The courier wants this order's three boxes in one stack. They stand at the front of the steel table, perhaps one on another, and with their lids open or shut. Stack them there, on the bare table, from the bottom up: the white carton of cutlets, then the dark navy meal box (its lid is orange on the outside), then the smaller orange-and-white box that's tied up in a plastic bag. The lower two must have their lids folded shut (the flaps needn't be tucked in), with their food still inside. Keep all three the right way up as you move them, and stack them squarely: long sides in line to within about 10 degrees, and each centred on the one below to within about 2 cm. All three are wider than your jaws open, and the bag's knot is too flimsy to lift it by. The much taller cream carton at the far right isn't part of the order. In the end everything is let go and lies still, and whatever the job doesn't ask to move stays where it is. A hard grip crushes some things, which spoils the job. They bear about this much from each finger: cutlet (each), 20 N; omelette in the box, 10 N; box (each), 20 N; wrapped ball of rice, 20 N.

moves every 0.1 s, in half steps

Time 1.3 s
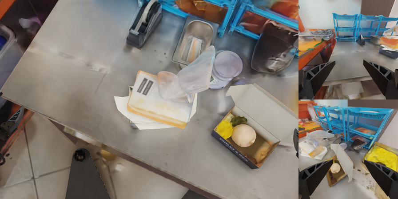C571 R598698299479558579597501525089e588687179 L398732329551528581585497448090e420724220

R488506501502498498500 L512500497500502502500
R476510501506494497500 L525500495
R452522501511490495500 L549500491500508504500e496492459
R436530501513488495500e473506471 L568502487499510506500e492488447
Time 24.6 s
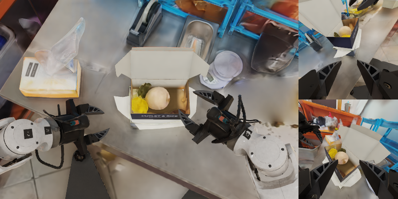C571 R524712324434539564563482575059e589702209 L464732313566567535531519407055e364656245

R496396590496494498490 L355546524499498506500
R496396590496492498494 L357544525500498502500
R494404592494490497489 L358540525502498496500
R494412594490490497492 L362536527507498491500
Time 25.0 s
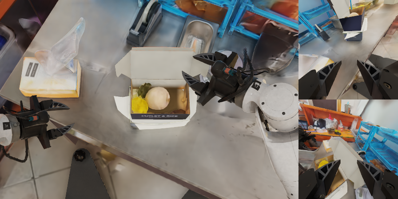C571 R524693342432544558558485580046e590696236 L437738319568563537531521407055e365640245

R492438594485486494483 L362538527511498487500
R490458591483480494487 L364538528514498483500
R487502579477478489477 L374536531512498483500
R486530569475476485483 L381534539510496485500
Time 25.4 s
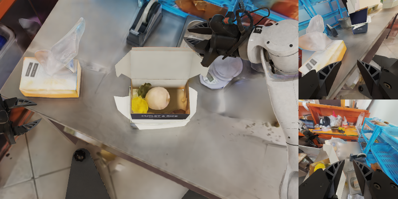C571 R522689358428555541545493589021e584683260 L411744324575551541533525409055e364650244

R485552549478476483483 L405526542509496487500
R486556535481480486491 L425518540509496489500
R488548519487486489489 L452508535507496493500
R489536511493492491494 L468504533507496495500
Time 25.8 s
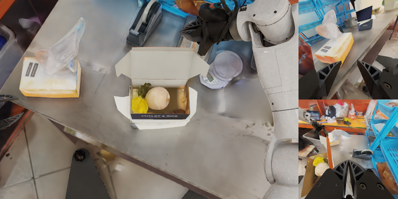C571 R520699364429566525533500594000e575674272 L397748330577545544536527411055e364666243

R494518503496496496500 L488498521
R496506500 L497496512
L502496504
hold
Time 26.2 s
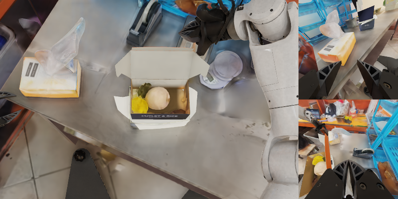C571 R519700365430567524532501595000e574674273 L396748332577544546537528411055e365669244

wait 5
R494508483
R489518469
R486524444
R485522430
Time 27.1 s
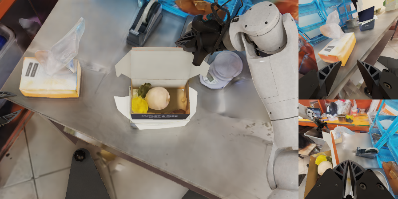C571 R517704357430567524532501595000e579678267 L396748332577544546537528411055e365669244

R492510409
R498498393e565518421
R502510390e564514412
R506532390
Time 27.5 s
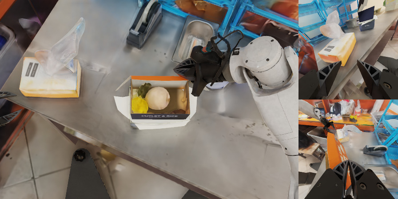C571 R516706337429567524532500595000e590684253 L396748332577544546537528411055e365669244

R504556406
R502566424
R502566448
R501556468
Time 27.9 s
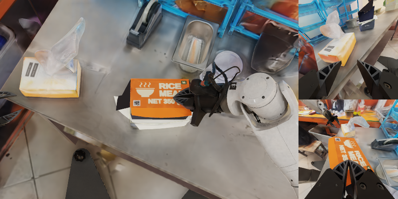C571 R516718324430567524532500595000e595688239 L396748332577544546537528411055e365669244

R502542484
R499534488
R501518492
R501508494
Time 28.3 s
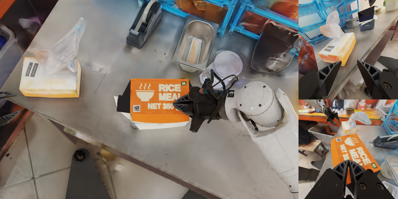C571 R516723322430567523532500595000e595689237 L396748332577544546537528411055e365669244

R500476498
R500450498
R500458502
R500484502
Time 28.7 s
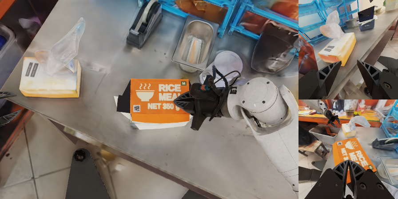C571 R516717322430567524532500595000e596688238 L396748332577544546537528411055e365669244

hold
hold
R486496500502500500514
R470494503506502503507
R441488506510504505508
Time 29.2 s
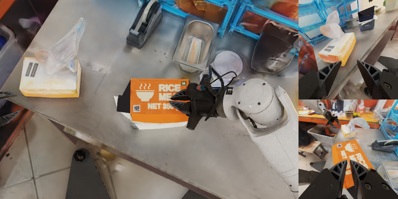C571 R512716323430566527534498594008e594690239 L396748332577544546537528411055e365669244

R419486503511506505500
R389490504515508508513
R373496506517510508511
R361510501515508506515
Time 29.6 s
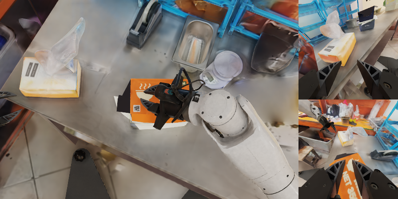C571 R491715326430560540542488590023e584700243 L396748332577544546537528411055e365669244

R359520501513508505510
R357534501510506505512
R359544501508504503508
R369560506510508505513
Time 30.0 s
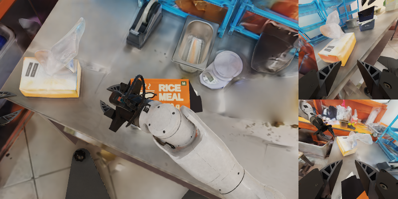C571 R465722328432553550548480586038e565712247 L396748332577544546537528411055e365669244

R375568506511512507510
R389584504513518509516
R399590507517522512512
R423594504517522512514
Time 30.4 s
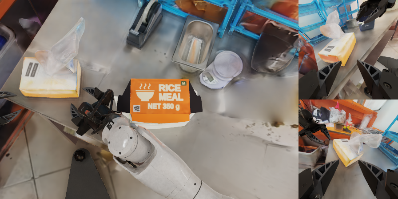C571 R444736332437540566561473575058e546721242 L396748332577544546537528411055e365669244

R441588504515520512509
R464570502511516507508
R474552499508512503505
R486524498504506502500
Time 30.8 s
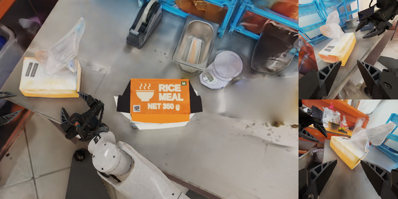C571 R437747333442531576570470565068e537724236 L396748332577544546537528411055e365669244

R494512495
R500504498
R500504498
R500504498
R500504498
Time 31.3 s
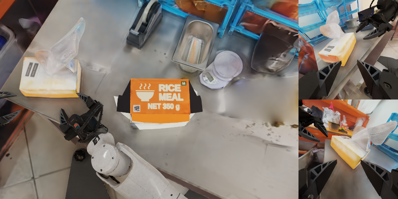C571 R436748333442531576570471565068e536724236 L396748332577544546537528411055e365669244

hold
hold
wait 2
R498504514 L500504514
R499508528 L501506528
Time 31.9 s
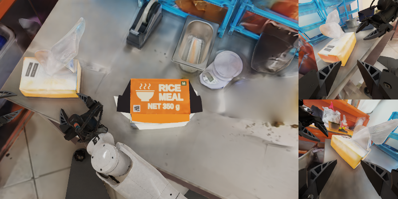C571 R436749334442531576570471565068e535724237 L396749334578544545537527411055e366671245

R494508552 L504506553
R489508565 L509504569500502500500
R483502563 L512496574
R482500556 L512490572
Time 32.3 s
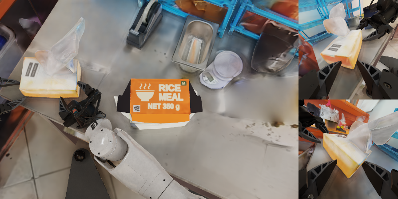C571 R433751345442531576570471565068e530721244 L397750345578545544535527410055e371681251

R486498537 L507492547
R493498523 L507496527
R485498510 L509500509
R477496508 L518502502
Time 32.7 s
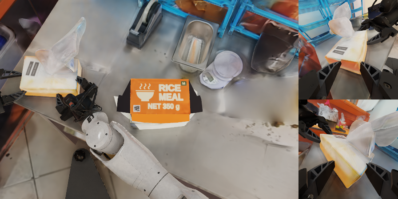C571 R431751349443531576570471565069e526719247 L399749350578544545537528411055e373684255

R481496504 L512502497
R486496498 L509504495
R490486497 L509496493
R492478495 L509488493
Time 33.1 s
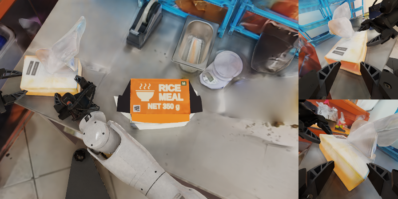C571 R430751349444532576571471564070e525719248 L400749350577544546537527411055e372683253

R497458494 L513468491
R501442490 L519452490
R503444488 L519456488
R503456488 L519470488
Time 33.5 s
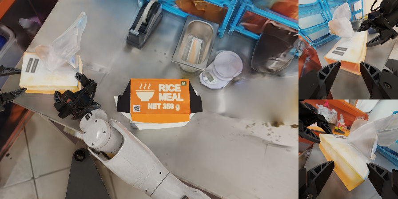C571 R432743348444532576571470564070e528719247 L402741349577544546537527411055e369677250

R499474492 L513486491
R492482495 L507496495
R490488495 L507500495
R490488497 L506500497
R490488497 L506500497
R490488497 L506500497
R492490497 L506500497
R492490497 L506500497
R492490497 L506500497
R492490497 L506500497
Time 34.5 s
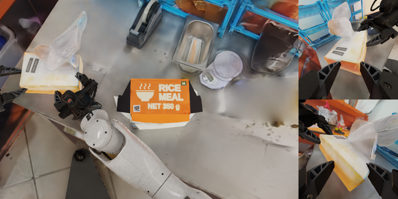C571 R433742348444532576571470564070e529720247 L403740349577544545537527411055e368675249

R492492497 L506500497
R492492497 L506500497
R492492497 L506500497
R492492497 L506500497
R492492497 L506500497
R492492497 L506498497
R492492497 L506498497
R492492497 L506500499e501508494
R492492497 L506500499e503510494
R492494497 L506500497
R492494497 L506500497
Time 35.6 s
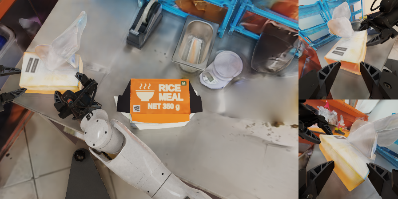C571 R433742348444532576571471564070e529720247 L403740349577544545536527411055e368676249

R492494497 L506500497
R494494497 L506500499
R494494497 L506500499
R501480494 L513486495
R507468491 L519474490
R522440482 L534446482
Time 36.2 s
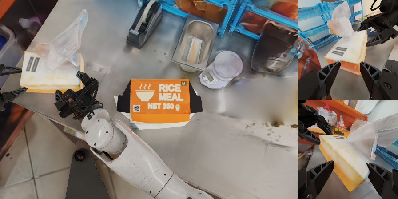C571 R435737347444532576571470564070e531720246 L405736348577544546537527411055e367671247

R535420476 L547426475
R545400473 L556406470
R550394469 L560400466
R558402468 L570410463
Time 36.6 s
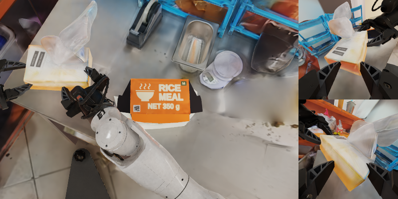C571 R445719342444532576571470564070e540720245 L416718343577543547538527412055e364649244

R566414469 L578420464
R584440469 L597446462500504502500e519410496
R600460469502496502500 L611464462e516438498
R614486468 L625486457500504500500
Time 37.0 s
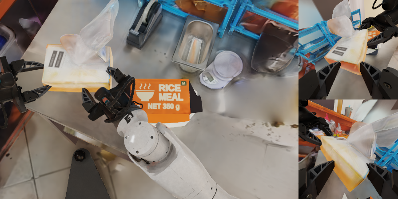C571 R464708336442531576570471565070e555719240 L434708338576544547539527412055e366634244

R620494469 L633492460
R624500469500498498500 L637494461500504500500
R626498471 L637492461
R626498471e585462417 L639488461502504496500
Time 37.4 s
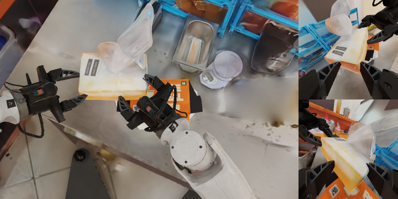C571 R488708330441531575569471566070e574714226 L458709331575547548539528412055e365643245

R626500469500498500500e578454412 L639488461503502494500
R618508469 L631492460503502492500
R610512470 L627488463503502488500
R583526475 L600496473503502490500
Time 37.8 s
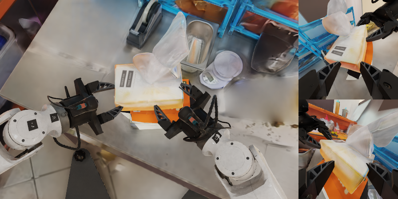C571 R511709325440530575569471567070e587705210 L481712325574547548540528412055e367677245

R560534480 L575502480503504492500
R530540485 L544512487503504494500
R511538489 L525514493503502494500
R499526492 L511512493
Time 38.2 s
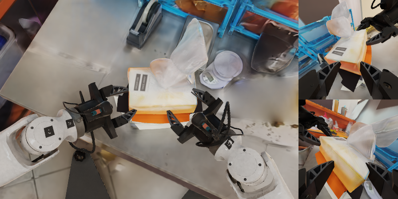C571 R518715324442530575569470566071e590701204 L488714323575544549540529413055e372686246

R493518491 L505514490
R497512492 L499512492
R503508492 L493512491
R519504492 L483510490
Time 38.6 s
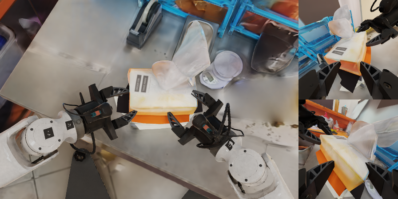C571 R518716322440530574568471567070e590700203 L488715322577542548539528413055e371686246

R535502494 L475508491
R532504499 L480506498
R520508504 L487506505e499500494
R510506503 L493504505
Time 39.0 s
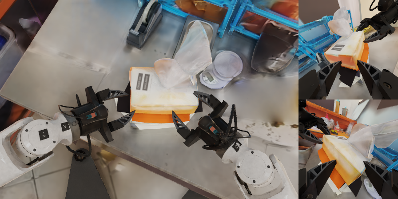C571 R521715322439530574568471568070e591698201 L486715321577543547539527412055e369683244

R510506503 L493502505
R510506503 L493502505
R510506503 L493502505
R510506503 L496504504
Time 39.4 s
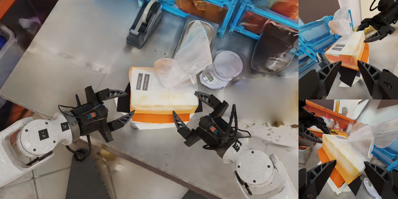C571 R521716322440531574568471567070e591698201 L485715321577543547539527412055e370683244

R506504503 L496502504
L498502502
hold
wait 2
R503500492 L494500497
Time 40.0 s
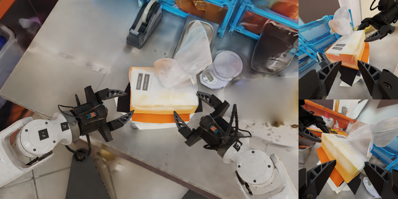C571 R522716322440531574568471567070e591698200 L485716321576544548539528412055e369682244

R504498482 L491500493
R506492462 L482498484
R510490449 L475498475
R521490438500498500507 L453502467498502502513
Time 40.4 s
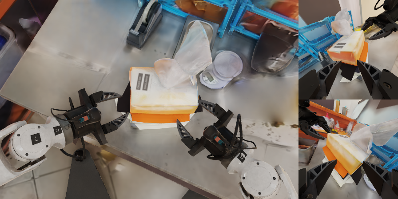C571 R524715314440531574568471567071e592693192 L480714319577541549540528413057e366670243

R529486433500498500507 L440506461498502502513
R535486437500500498514 L428518460497502508524
R536486446500502500510 L422526459495502511517e542304535
R528490463500502500510 L432518477497500512516e530396501
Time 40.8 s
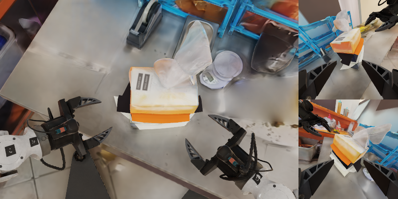C571 R531713302440532574568471567086e588687178 L468715312577543547539527412083e368632250

R521492476502500500505 L459500490502500504508
R509494489 L482498496502500500505
R504498496 L494500499
hold
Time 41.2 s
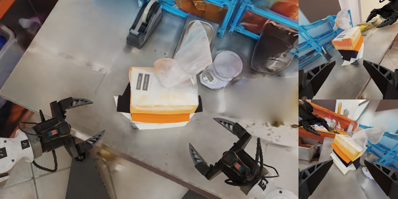C571 R533712300440531574568470567089e586686175 L464715311576544548539528412089e370627249

hold
hold
hold
hold
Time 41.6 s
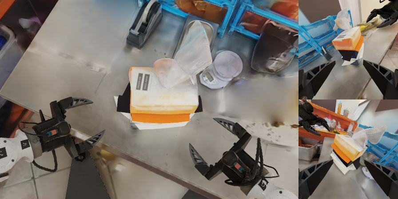C571 R533712300440531574568470567089e586686175 L464715311576544548539528412089e370627249

hold
hold
hold
hold
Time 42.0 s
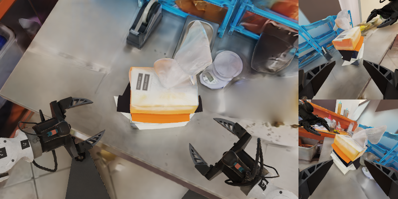C571 R533712300440531574568470567089e586686175 L464715311576544548539528412089e370627249

hold
hold
hold
hold
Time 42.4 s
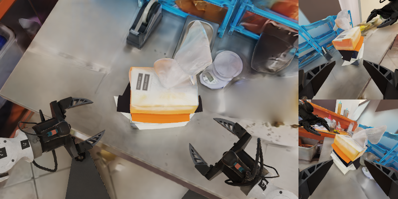C571 R533712300440531574568470567089e586686175 L464715311576544548539528412089e370627249

done
